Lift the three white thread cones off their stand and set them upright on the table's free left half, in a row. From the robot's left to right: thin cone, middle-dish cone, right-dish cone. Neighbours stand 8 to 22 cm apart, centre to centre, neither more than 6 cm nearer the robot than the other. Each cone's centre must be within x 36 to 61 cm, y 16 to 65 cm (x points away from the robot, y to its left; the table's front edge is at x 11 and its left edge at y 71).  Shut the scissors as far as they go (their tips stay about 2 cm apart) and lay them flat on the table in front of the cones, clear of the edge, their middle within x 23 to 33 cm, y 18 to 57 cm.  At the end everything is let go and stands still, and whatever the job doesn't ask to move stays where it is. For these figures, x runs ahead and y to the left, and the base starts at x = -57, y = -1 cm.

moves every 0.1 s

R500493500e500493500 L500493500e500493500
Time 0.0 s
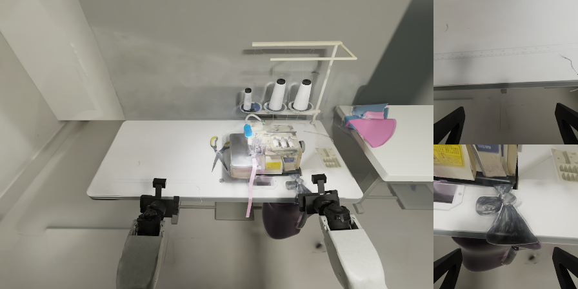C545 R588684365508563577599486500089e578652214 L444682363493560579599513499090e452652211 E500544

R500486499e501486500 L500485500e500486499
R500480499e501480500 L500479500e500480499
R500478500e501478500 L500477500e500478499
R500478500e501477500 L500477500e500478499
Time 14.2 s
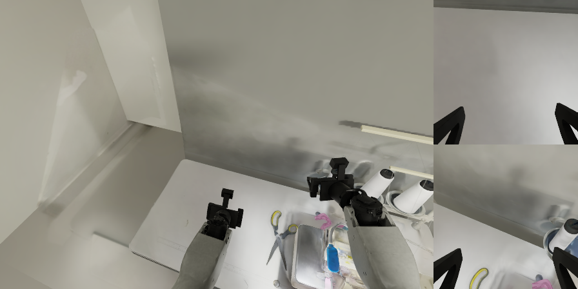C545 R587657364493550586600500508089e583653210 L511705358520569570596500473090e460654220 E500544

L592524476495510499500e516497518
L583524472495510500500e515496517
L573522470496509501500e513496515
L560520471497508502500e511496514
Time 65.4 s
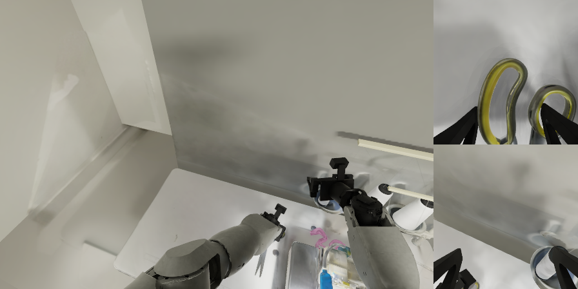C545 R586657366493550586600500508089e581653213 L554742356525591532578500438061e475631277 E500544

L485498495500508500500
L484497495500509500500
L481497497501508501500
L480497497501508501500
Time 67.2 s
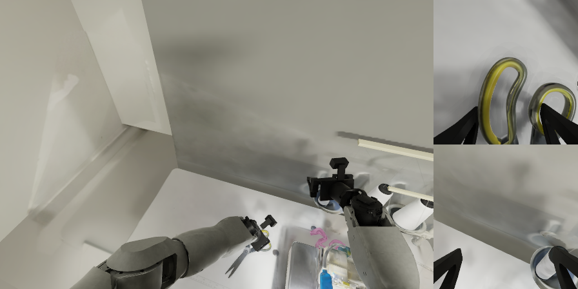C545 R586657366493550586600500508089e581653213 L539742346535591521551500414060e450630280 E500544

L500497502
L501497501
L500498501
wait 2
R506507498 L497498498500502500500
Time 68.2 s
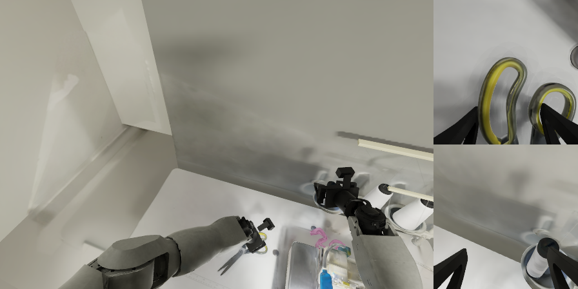C545 R594667364495546589600500506078e582652209 L535741344537592516539501408060e445629280 E500544

R538545490501502501495 L480500490500511500500
R538537494 L482502484499512499500
R535529497500501499500 L483499487500512500500
R525519500 L481497492501512500500e482499495
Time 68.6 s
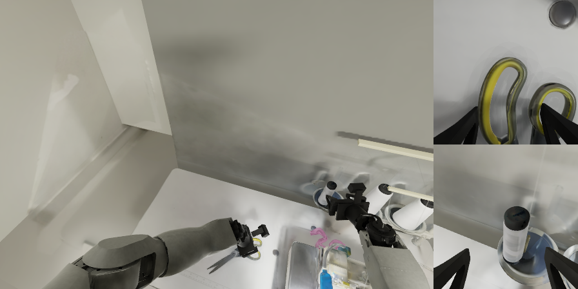C545 R609682362497545589600500503074e586652207 L528741338539592509522500402060e437627280 E500544

R517512501 L480497492500512500500e483501492
R508504501 L481500489500511499500
R502498502 L481504482499512500500
R500497502 L483501484499512500500
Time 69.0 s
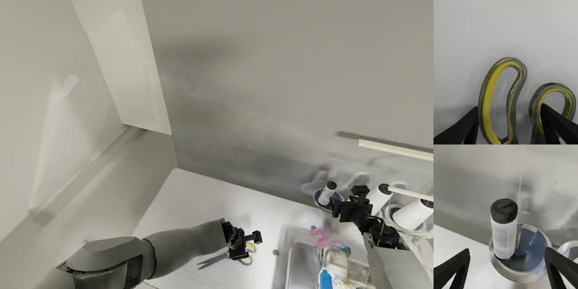C545 R612684362497545589600500503074e588651207 L521742333541591502505500400060e431627279 E500544

R500497501 L483498491500512500500e487500493
R500497501 L482498494501511500500e487502490
R500498501 L482500490500510500500
L486503483498509500500
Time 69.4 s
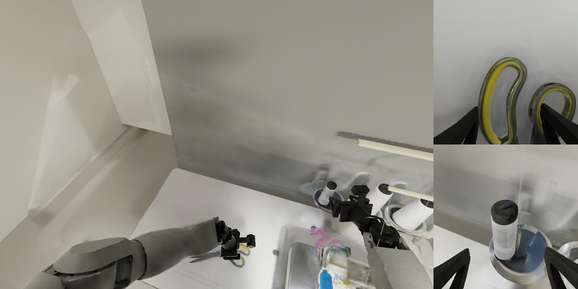C545 R612684362497545589600500504074e588651207 L515741331540592496489500401060e427626278 E500544

L491501488499507500500e493503491
L496498498501503500514e497504492
L499499499500500499509
L500503492
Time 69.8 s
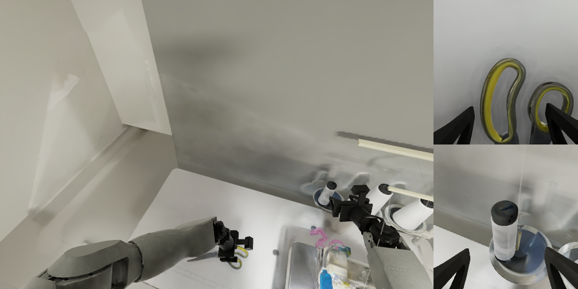C545 R612684362497545589600500504074e588651208 L513740331540592495484502401070e425627276 E500544

L500502494
L500502495
L500502495
L500501496
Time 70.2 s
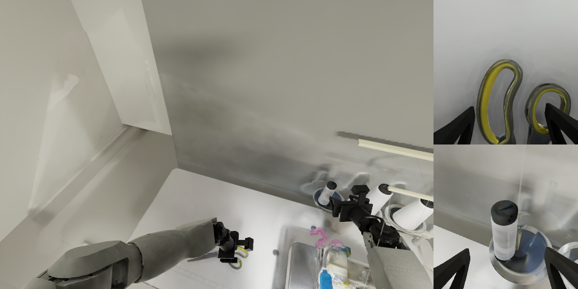C545 R612684362497545589600500504074e588651208 L513741330540591495484501401070e425627276 E500544

L500500497
hold
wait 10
R499502508 L500493501
R497505517 L501487501
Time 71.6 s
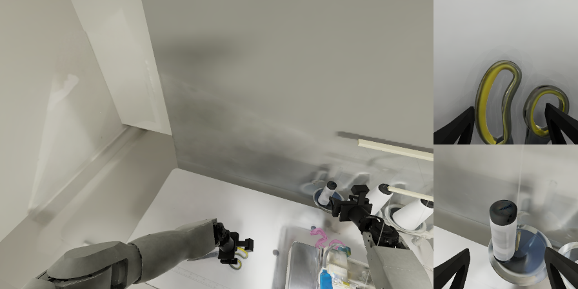C545 R612686363497545589600500504074e588651209 L513740329540591494484500401070e424626276 E500544

R497508526 L500478502
R496507531 L499471505
R498508530 L489459507502495499500e469489492
R499508528 L481450508503490497500e457487484
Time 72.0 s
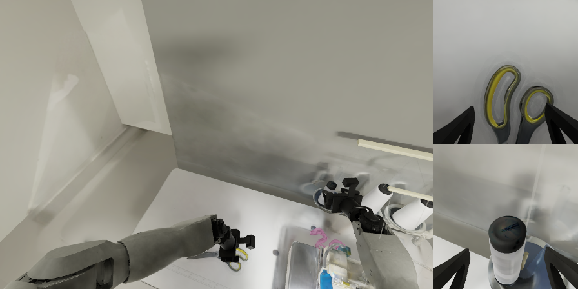C545 R610690374496545589600501504074e587651220 L514727329542590496488501401070e416624274 E500544

R499507522 L465461504503485495504
R500503512 L465487497501488497500
R500502510 L459496493501486497500
R500501506 L475495495501489497500
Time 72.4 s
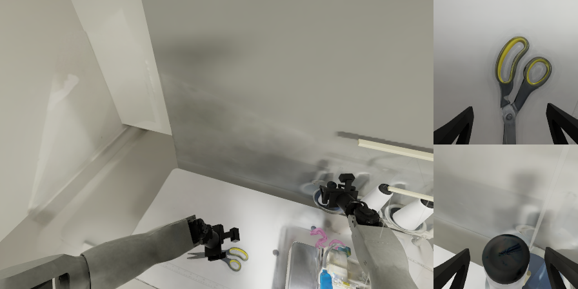C545 R610692380496545589600501504074e587651226 L500720329547588507507504400072e401621264 E500544

R499502502500501500460 L472486497502486494500
R499499500501501500460 L458484502504480493500
R500486500500500500460 L448482499504476492508
R498475500500500500463 L439491493502476494508
